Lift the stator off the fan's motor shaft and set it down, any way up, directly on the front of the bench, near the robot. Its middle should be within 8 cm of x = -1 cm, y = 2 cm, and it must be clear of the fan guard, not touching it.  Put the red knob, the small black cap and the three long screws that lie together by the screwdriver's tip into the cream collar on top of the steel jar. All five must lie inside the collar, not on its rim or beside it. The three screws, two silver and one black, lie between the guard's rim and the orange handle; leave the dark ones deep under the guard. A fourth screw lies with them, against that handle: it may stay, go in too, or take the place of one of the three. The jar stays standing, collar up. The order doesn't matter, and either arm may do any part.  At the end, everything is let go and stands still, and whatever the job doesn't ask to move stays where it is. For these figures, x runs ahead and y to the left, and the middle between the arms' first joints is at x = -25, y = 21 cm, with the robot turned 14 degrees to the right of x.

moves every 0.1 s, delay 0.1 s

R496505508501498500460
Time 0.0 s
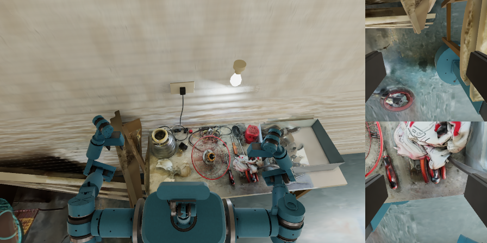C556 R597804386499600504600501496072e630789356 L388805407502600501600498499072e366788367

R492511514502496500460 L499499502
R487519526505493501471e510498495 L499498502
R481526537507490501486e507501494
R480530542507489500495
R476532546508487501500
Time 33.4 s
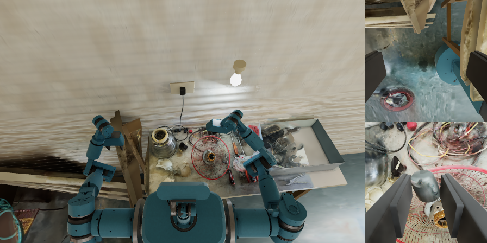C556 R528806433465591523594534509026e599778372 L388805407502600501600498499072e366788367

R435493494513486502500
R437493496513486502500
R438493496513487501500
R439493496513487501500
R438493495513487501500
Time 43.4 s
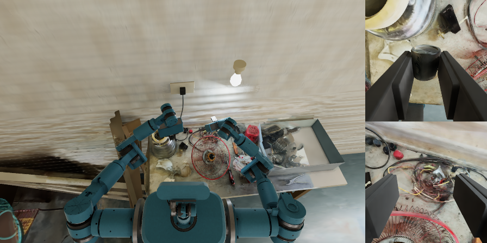C556 R537807447479585549593502538051e600784369 L466798424502600500596498526021e413757384

L464500520499502503500
L474509514
L482516510
L489518506
L494518503
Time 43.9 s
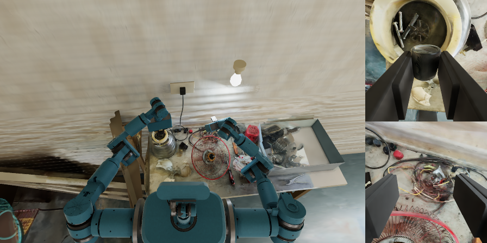C556 R537807447479585549593502538051e600784369 L456803430501600499597500525021e405756386

L497510501
L499502500
hold
hold
L498505500
L496509501
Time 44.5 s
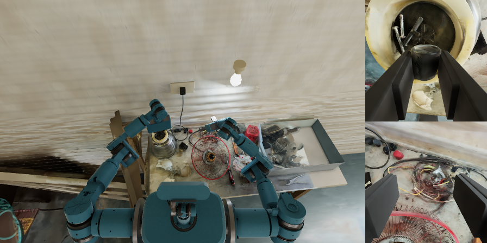C556 R537807447479585549593502538051e600784369 L455806431500600499597500525021e404758385

L497510501
L498509501
L499505500500500501514
L500501500500500501508
hold
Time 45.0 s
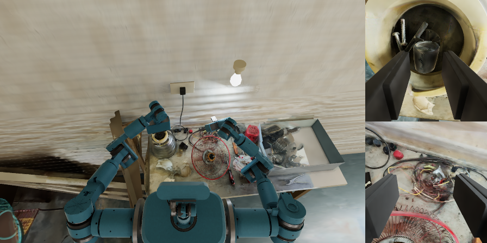C556 R537807447479585549593502538051e600784369 L453810431500600499597501525030e403760385

hold
hold
hold
hold
hold
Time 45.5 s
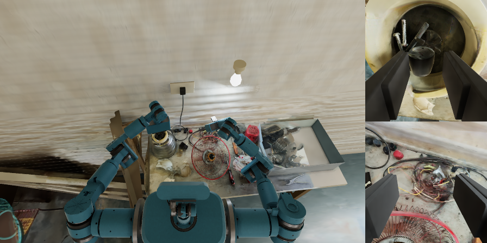C556 R537808447479585549593501538051e598784369 L453809431499600499597501525029e402759385

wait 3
R494505501501499499500 L499490500
R488511503 L499480500
R477520505500497499500 L490472496500501500500
R469526508501495498500 L481467492
R462532509501495498500 L463480486501503500500
R459537510500495498500 L448495480501504500500
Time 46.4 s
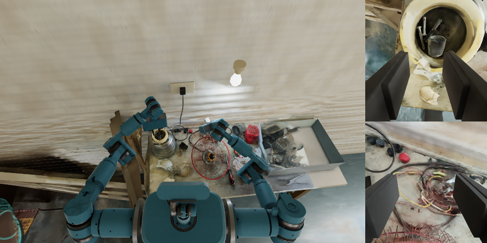C556 R524819452478584549590499543051e591786368 L445796428499600500598501522029e395758385

R464542509500496498500 L439501478500503500500e454528489
R470544508501497499500 L439500477500504500500e455527486
R480541509e485498500 L440500475500504500500
R487536510e488493503 L438499476500503500500
R493524510 L443500478500503500500
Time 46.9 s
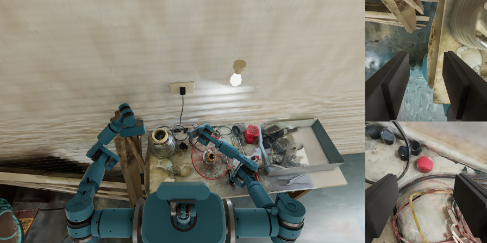C556 R510841458478584549588496547051e580787367 L412796415499600499599501514029e371767379

R497516508 L448500480501503500500
R498507504 L464500486
Re502493505 L476500491500501500500e472495489
Re504493505 L489500496e483493495
L495500499
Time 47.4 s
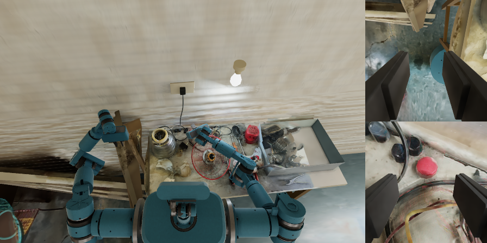C556 R509845459478584549588496547051e577785368 L394796408499600499599501511029e354770373

hold
hold
R496508506499500500492
R494515511499500500492
R494516512
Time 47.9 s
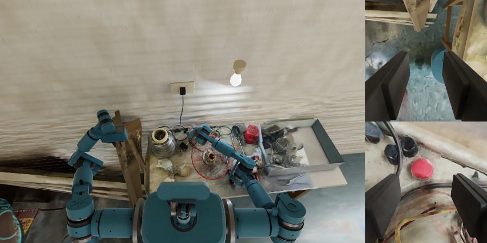C556 R508848462478585548588497547044e574783368 L394796408499600500599501511029e353769372

R492516513
R495513509e482487502
R496508504e491489503
R501503504501500499478
R500499502500500499478
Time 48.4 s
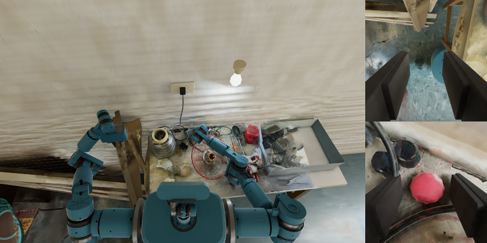C556 R505853466478585548588496547030e566779369 L394796408499600500599501511029e353769372

R500500501500500500489
R500500500500500500494
R501500500500500500494
R499499500500500500494
R501501500500500500504
